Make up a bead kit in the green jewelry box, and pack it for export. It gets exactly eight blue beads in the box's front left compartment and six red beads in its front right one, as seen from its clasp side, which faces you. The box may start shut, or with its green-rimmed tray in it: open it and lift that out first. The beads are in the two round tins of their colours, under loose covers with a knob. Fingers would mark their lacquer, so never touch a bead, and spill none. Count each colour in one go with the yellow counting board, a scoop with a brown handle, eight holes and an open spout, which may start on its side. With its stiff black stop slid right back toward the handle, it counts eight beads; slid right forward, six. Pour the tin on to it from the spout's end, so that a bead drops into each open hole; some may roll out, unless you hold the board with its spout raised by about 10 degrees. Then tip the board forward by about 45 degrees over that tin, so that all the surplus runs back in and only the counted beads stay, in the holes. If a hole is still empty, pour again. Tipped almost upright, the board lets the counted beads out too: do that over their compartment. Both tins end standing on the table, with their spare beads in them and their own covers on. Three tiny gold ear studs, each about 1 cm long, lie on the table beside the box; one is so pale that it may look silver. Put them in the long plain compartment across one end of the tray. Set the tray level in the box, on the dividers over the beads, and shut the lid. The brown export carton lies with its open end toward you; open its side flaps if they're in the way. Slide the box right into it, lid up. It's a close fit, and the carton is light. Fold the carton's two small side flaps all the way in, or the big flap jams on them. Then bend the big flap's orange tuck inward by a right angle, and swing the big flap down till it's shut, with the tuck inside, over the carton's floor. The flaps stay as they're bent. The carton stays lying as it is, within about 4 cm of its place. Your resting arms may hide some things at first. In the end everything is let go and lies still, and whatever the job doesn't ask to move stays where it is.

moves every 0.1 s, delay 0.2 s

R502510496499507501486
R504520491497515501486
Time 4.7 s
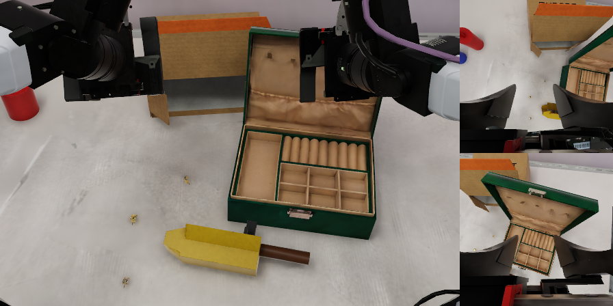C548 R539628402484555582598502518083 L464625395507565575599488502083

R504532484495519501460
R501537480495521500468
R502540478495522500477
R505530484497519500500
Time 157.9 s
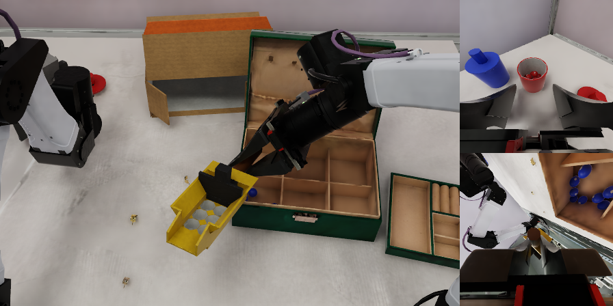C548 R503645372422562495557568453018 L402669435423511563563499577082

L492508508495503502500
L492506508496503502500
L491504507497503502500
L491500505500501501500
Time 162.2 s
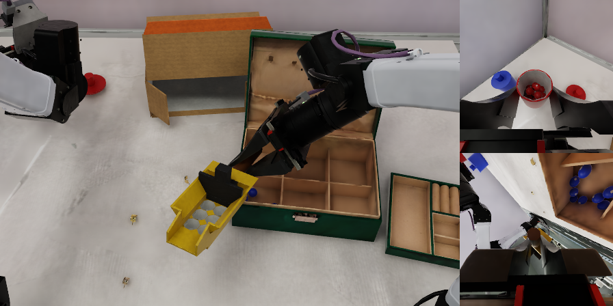C548 R503645372422562495557568453018 L409644429433524570573506568060

L531470452489511492490
L531473450488511492490
L531473450488511492490
L532469450490511491490
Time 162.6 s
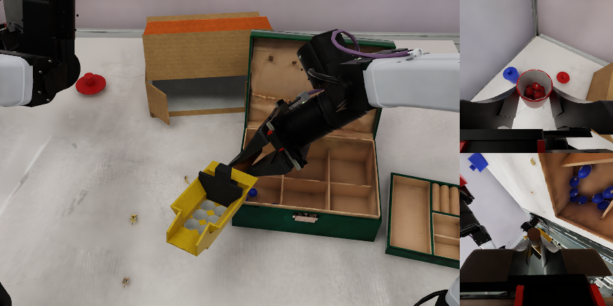C548 R503645372422562495557568453018 L417632418443532575581506559060

L532466450491511491490
L530470452492510491490
L526475455491509492490
L522482459491507493490
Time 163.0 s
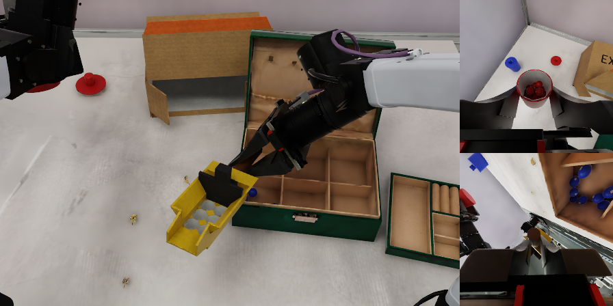C548 R503645372422562495557568453018 L429620403457544579589506545060

L522485459491507493490
L523485459492507492490
L523483458493507492490
L515486469496504493490
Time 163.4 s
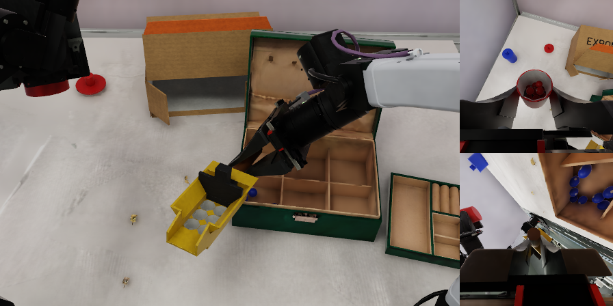C548 R503645372422562495557568453018 L436615393466553578593506536060

L516487470496503493490
L518489468495504493490
L524487464495506492490
L519489472497504492490
